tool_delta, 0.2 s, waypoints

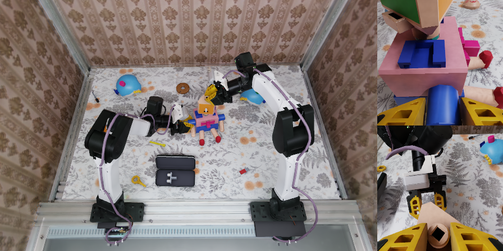R 56 750 550, -88 48 -5, -5 2 100, 20. L -15 891 519, 91 37 16, 18 -1 -98, 29. Camera 958, -2 87 49, 100 3 0

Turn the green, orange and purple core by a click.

R497502494503499496480 L501489503487500506471
